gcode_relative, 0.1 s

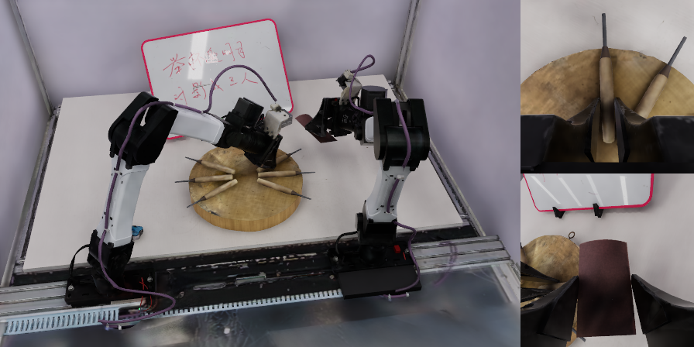R 371 -245 136, 78 56 -29, 45 -82 -35, 66. L 317 -109 64, 34 -67 -66, -89 -46 1, 15. Camera -739 62 1041, 72 -10 -69, -13 -99 0

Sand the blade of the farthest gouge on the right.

T1 G91 G1 X-1.4 Y0.2 Z-5.1 A-0.5 B0.8 C-0.2 S46.4
T2 G91 G1 X0.0 Y0.0 Z0.0 A0.0 B0.0 C0.0 S0.0
